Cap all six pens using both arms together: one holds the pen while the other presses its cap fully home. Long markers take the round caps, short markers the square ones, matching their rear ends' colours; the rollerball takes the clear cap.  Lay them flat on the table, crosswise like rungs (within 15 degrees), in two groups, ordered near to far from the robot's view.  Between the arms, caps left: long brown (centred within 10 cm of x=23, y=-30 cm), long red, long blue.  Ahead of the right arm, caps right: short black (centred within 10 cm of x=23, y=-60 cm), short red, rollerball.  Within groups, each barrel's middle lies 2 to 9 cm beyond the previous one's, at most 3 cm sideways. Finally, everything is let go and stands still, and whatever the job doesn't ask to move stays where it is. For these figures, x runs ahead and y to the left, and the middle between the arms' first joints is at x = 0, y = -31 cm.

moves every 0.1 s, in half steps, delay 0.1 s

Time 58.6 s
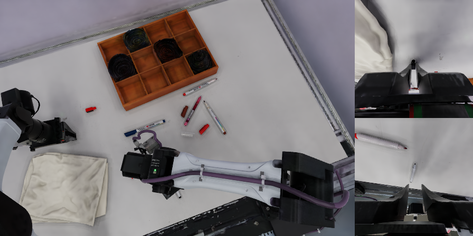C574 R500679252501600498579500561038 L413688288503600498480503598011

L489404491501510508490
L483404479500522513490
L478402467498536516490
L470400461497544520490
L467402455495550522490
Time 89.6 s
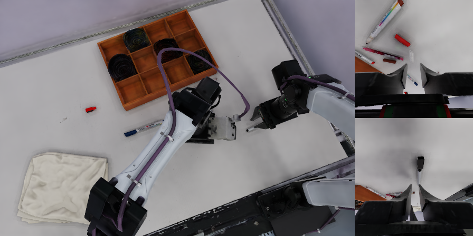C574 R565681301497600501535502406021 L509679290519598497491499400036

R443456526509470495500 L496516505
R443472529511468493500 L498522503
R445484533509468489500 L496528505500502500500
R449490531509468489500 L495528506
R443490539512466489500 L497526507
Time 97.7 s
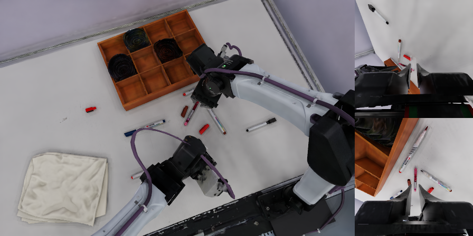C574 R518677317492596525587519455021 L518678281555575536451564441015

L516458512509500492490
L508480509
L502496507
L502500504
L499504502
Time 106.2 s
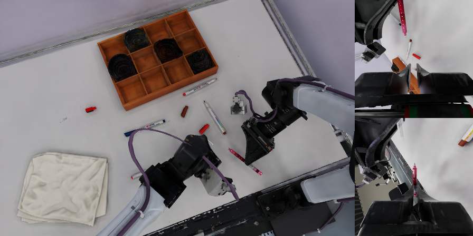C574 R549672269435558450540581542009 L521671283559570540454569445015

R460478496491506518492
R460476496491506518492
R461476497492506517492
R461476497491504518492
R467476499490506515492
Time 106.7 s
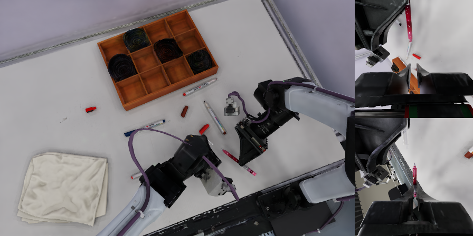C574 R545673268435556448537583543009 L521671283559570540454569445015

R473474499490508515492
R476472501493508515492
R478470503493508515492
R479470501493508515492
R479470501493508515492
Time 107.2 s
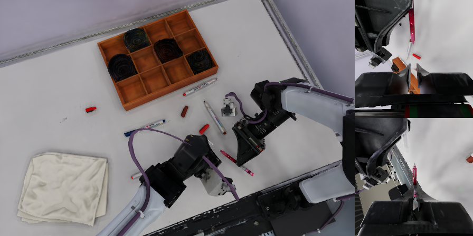C574 R544673268435555447536583542009 L521671283559570540454569445015

R482472501493508515492
R484476500494506511492
R490480500495504509492
R494486501
R499490502
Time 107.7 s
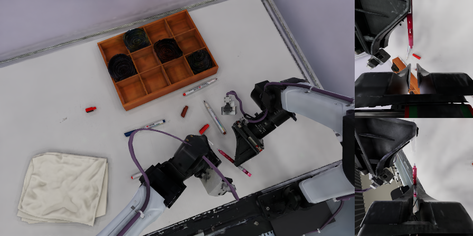C574 R541671268431549448533587538009 L521671283559570540454569445015

R500496503
hold
hold
R503502502
hold
hold
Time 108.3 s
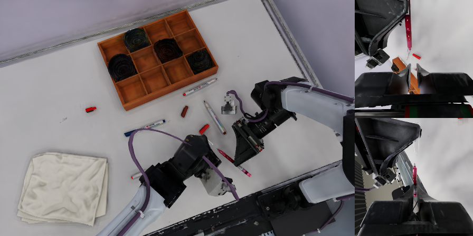C574 R541669268430548447532587536009 L521671283559570540454569445015

L503496500
L503492502
L506488502
L507488501
L507494495
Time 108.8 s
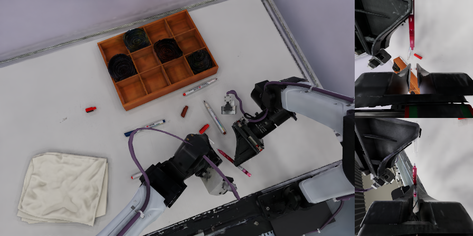C574 R541670268430548447532587537009 L522670284559569540455571446015

L506502489
L504504488
L503504490
L499504492
L499504494
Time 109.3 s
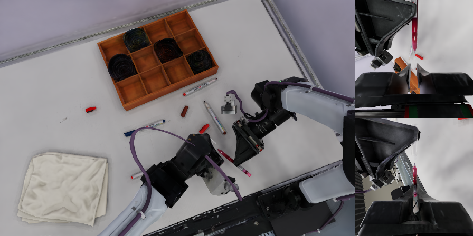C574 R541669268430548448532587537009 L523669284560569540455571446015

L499504494
L499504494
L499504494
L499504494
hold
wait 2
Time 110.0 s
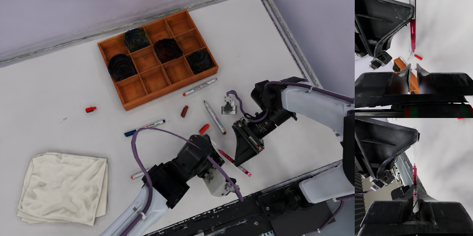C574 R541670268430549447532587538009 L523670283559570540454569445015

hold
L502500501
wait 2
L504500501
L506500499
L507500498
L508502496
L509502495
L509502495
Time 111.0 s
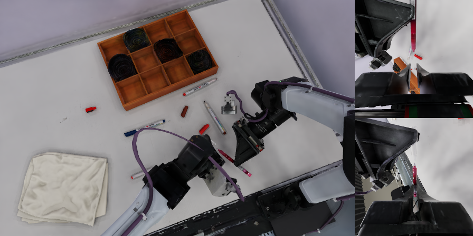C574 R541670268430549447532587538009 L523669283558571540454569445015

L512500494
L513500493
L515500491
L515500491
L513502493
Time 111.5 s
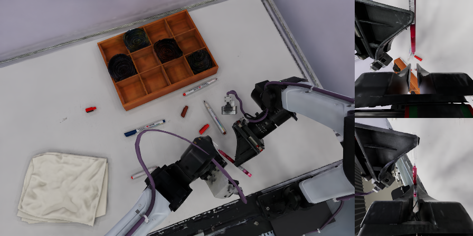C574 R541669268430548447532587537009 L524669281558571540454569445015

L513502493
L516502490
L520502488
L520502488
L519504489
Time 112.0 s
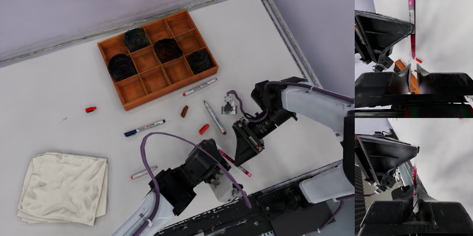C574 R541669268430548447532587537009 L527669279558571540453569445015

R500504500 L513504493
R502504501 L512504494
R502504501 L511504496
R499504504 L515504494
R497504507504500501492 L517504491498504496490
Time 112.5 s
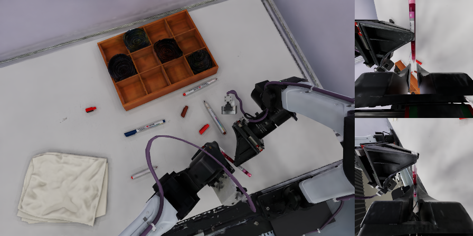C574 R541669268430548447532587537009 L529669277558571540453569445015

R497504507 L517504491
R497502507 L516502493498504496490
R497502507 L516502493
R497502507 L516502493498504496490
R497502507 L516502493498504496490
R498502506 L516502493498504496490
R498502506 L516502493
R496500505 L515502494
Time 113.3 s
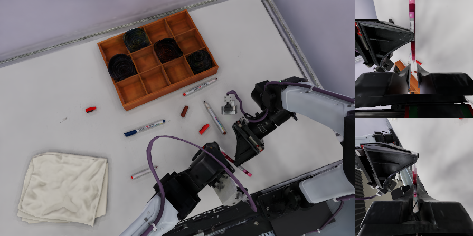C574 R541669268430548447532587538009 L529669277558571540454569444015

R495500506 L515500494500506497490
R493498505 L512498494500506497490
R493498505 L512498494500506497490
R493496505 L512496494500506497490
R493496505 L512496494
R495496503 L511496493
R495496503 L511496493
R495496503 L509496495
R495496503 L509496495
R495496503 L509496495
R495496503 L509496495
R495496503 L509496495
R495496503 L509496495
R495498503 L509496495
R495498503 L508496496
R495498503 L508496496
R495498503 L508496496
R495498503 L508498496
R496498505 L508498496
R496498505 L508498496
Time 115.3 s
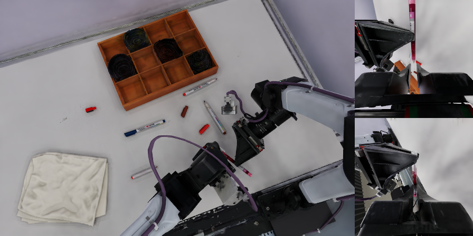C574 R541670268431549447533586538009 L529670277558571540454569444015

R496498505 L508498496
R491498511505502507492 L517496485498506496490
R488498516508504509492 L527496476497510495490
R483498522511504512492 L534496471493514492490
R479496527512504514492 L542494464493518489490
R479496527513504516492 L541494461493518489490
R479498529513504516492 L541496461493518489490
R479498529513504516492 L541496461493518489490
R479498527513504516492 L540496463493518489490
R483498522510504513492 L532496469493514492490
R486498517510502510492 L527498476495512493490
R489500514508502509492 L523498478497510495490
R490500512507502508492 L521498481497508495490
R493500509505502507492 L515500484498506496490
R495500506505500504492 L512500489497504498490
R498500503503500502492 L506500492498502499490
R499500502 L505500494
R499502502 L505500494
L505500494
L505500494
L505500494
L505502494
L505500494
L505500494
L505502494
L505502494
L505502494
L505500494
L505502494
L505502494
R499502502502500501492 L504500495500500500528
R499500502 L502500497500500500528
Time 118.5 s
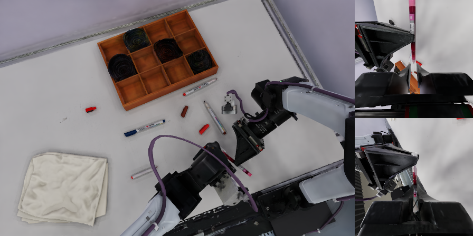C574 R541670268430550448533586538009 L530670277558571540453569445016

R500500500 L501500498500500500525
R513498480491498493492 L462510526502486510500
R515496471488498490492 L428500535503480512500
R515496471488498490492 L414486531503480512500
R516496480486504486492 L414488531504480514500
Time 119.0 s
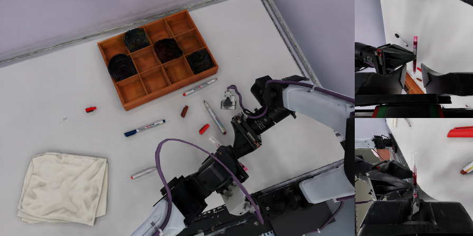C574 R539670272427550453529585544009 L537667272566568532452571448042

R517498488485510483492 L413492532506476515500
R520500503484522475492 L412512537505472519500
R523502519485532470492 L408534539501470524500
R525506530488540464492 L394528536501468524500
R525512536490542461492 L380516532500466526500
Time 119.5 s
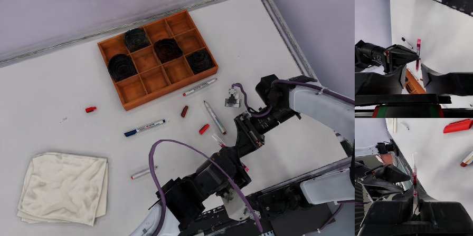C574 R540667273425552458539585535009 L538661270571564529454574451042

R524518537488544460492 L382506536495458522500
R524520540490544458492 L398494541491452518500
R526524544490546458492 L413506548483440515500
R526524544490546458492 L421520557474430513500
R528526545490548458492 L425524565473424512500
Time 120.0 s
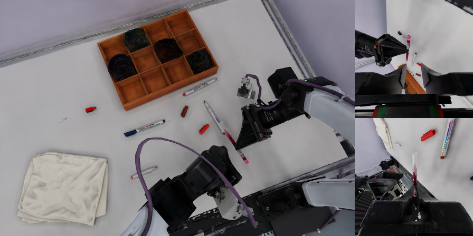C574 R543666280426562474560578517009 L531659270567567531457569442042

R528526548491548457492 L427536569470420512500
R527528550491550457492 L421552567468418515500
R528528551491550457492 L420556564465416515500
R529526554493550458492 L420552564466416517500
R531526558495552458492 L420548564468416515500
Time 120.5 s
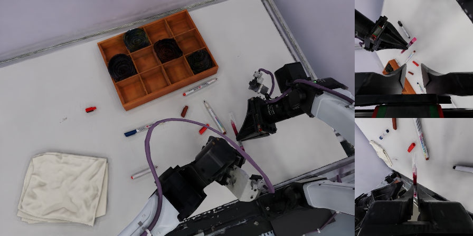C574 R545667286434574488575566494009 L532660276561571534478557421042

R531524563497552456492 L419548563468418515500
R530520568499552456492 L417550559468418515500
R529518572501552457492 L417550559466418517500
R528516574502552458492 L418552557468418518500
R529516572502552458492 L419552556468418518500
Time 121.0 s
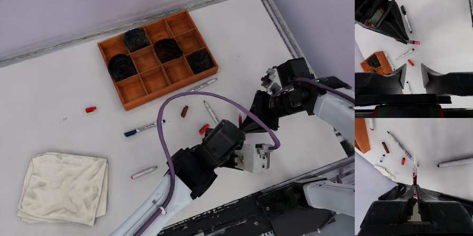C574 R549669293448585499581549468009 L533663282554577534505538408042

R528518571501550457492 L416554553468420518500
R528520571501550457492 L415556552468420518500
R529522569499550456492 L415556552468420518500
R530528565498552455492 L418556552468420518500
R531532563495552455492 L419556550468422518500
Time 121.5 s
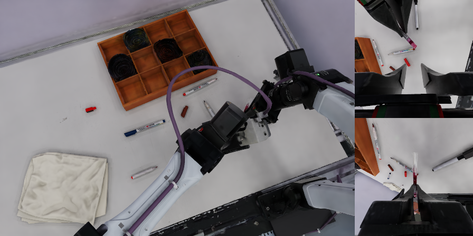C574 R551669302465593510576534445009 L533667287546583532533517407042

R532530562495552455492 L417558549468422518500
R537530560493552454492 L417560546467424519500
R539530557493552454492 L419556540471432520500
R540532552493552451492 L421552534475440521500
R541532551493552451492 L422544524483452522500
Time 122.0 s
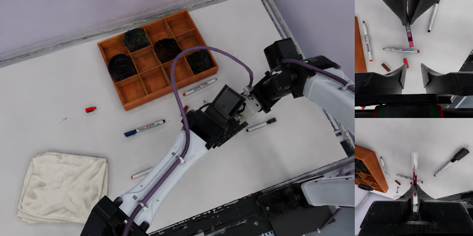C574 R553671312484598512563520424009 L532673293540588527559499419042

R542532549493552451492 L425534520490462522500
R542532547493550451492 L427528521494470523500
R545534543495548452492 L429526525498472524500
R540544530495536458492 L429526528498474524500
R537550517497524465492 L428528529501476524500
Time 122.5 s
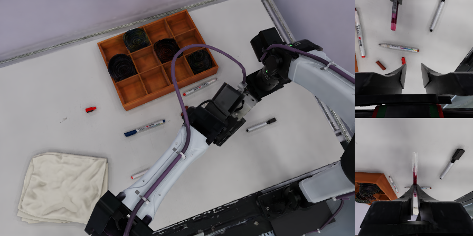C574 R554674320504599509541507409009 L532674292538589524565493424042

R534546509498514470492 L431526529501478524500
R529544508500508474492 L443520523505482522500
R529544505500504477492 L460514514506488518500
R527548504499502479492 L480506509507494513500
R526546503499500479492 L488504506507496511500
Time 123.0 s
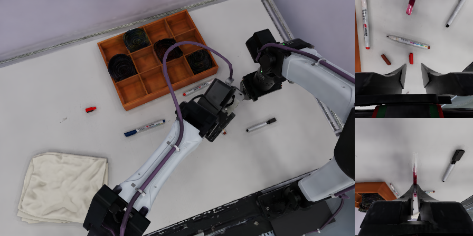C574 R556678321509599507534503406009 L524677295530592526572496431042

R525548504499500479492 L490504502504498508500
R525548504499500479492 L494504501
R526544503499500479492 L498504499
R526544503499500479492 L501502496
R527542501501500480492 L502502497
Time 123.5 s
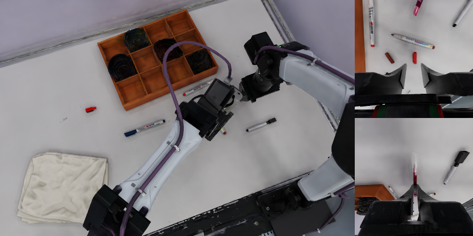C574 R556681321510599506534503406009 L522677297525592528573501432042

R527538501501500480492 L502502497
R527536501501500480492 L502502497
R526530503501500480492 L504502498
R526530503499500479492
R527530501499500479492
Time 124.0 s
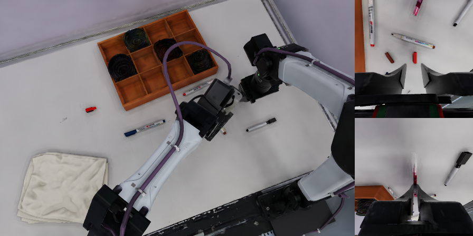C574 R556682321509599507534503406009 L522677296525593528573501432042

R527530501499500479492
R524526502501500480492
R520516503502500484492
R515506504503500490492
R512502504503500493492
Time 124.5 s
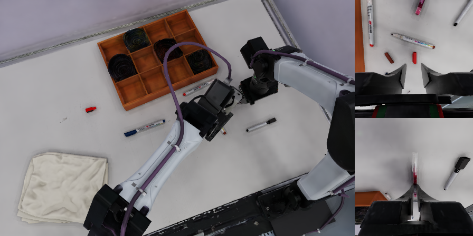C574 R558686321516599506534500406009 L522678296525593528573501432042

R507500501
R503500500
hold
hold
hold
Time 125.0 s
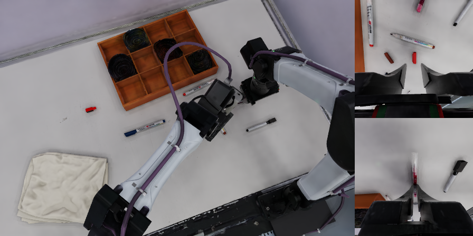C574 R559686322519598507534500406009 L522678296525593528573501432042

R498498499499500502524 L503508500
R497498500499500502524 L504518498
R498498499499500502522 L506530499
L507542498
R497486500 L506542502
R497472500 L505536504
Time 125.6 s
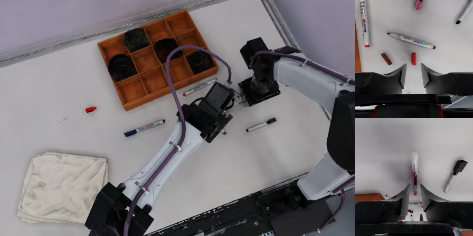C574 R559686322519598507534500406032 L522682295524593527573501432042

R497448507 L507526508
R495426516503502502500 L507520508505500497500
R491418544509508505500 L507516508
R491422559513514506500 L505514507
R493432561513516506500 L503510505
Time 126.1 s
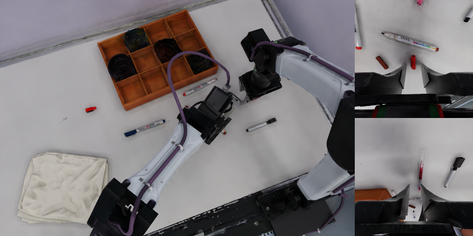C574 R558679326519598509533503406032 L522686295525593527573501431042

R496454563513518506500 L503506505
R499478558507518503500 L502506504
R503490554506516502500 L502504504
R506490551506516502500 L502504504
R509486543509514502500 L502504504
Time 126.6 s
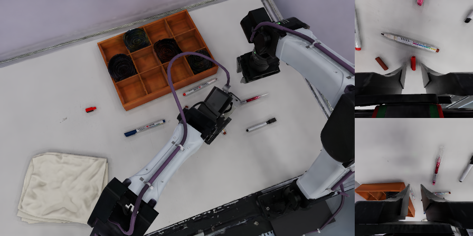C574 R554672338516597517526512404032 L523687295525593527573501431042

R510488539509512502500 L502504504
R511492534507512501500 L502504504
R512494533506510499500 L500504503
R511494534506510499500
R512494533507510501500 L500504500
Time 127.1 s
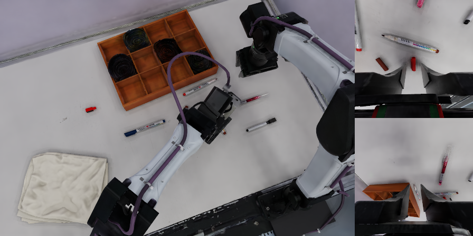C574 R553671342515597518521515403032 L523687296526593528573501431042

R512492533507510501500 L500504500
R515494530507508501500 L498504499
R513492528507506501500 L498504499
R514492524506506499500 L498504499
R512490523506506499500 L498504499
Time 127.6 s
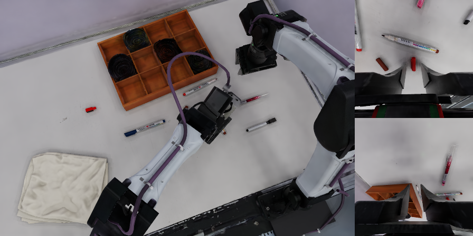C574 R553672344515597519519516403032 L523687296526592528573501431042

R512490523506504499500 L498504499
R512490520506504499500 L498504499
R513492518506504499500
R513492516504504498500 L498504499
R508496512 L498504499
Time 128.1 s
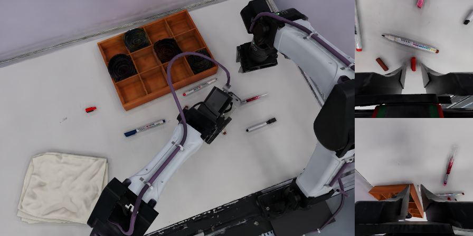C574 R554671346516597520517517403032 L523687296526592528573501431042

R502498507 L498504499
L498504499
L498504499
L498504499
L498504499
L498504499500500500460
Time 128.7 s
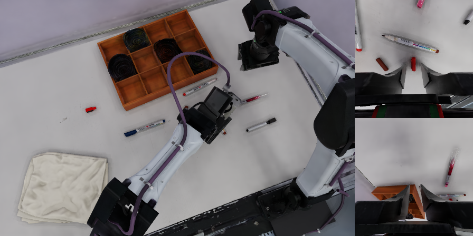C574 R554671347516596521516518403032 L523687296526592528573501431042

L498504499500500500460
L496504499499498502472
L493504497498498503487
L494504498498498503487
L494504498498498503487
